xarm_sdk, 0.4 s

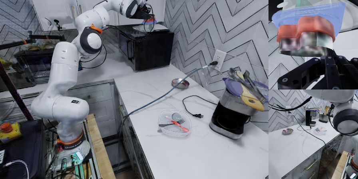R 730 505 473, 66 57 -49, -64 76 2, 2. Camera 109 -551 589, 35 74 -57, 90 -44 -2
arm.set_servo_cartesian([729.6, 504.9, 473.2, 177.7, 60.4, -141.9])
arm.set_gripper_position(24)

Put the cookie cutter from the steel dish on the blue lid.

arm.set_servo_cartesian([735.3, 507.2, 472.6, 178.7, 60.4, -141.1])
arm.set_gripper_position(226)
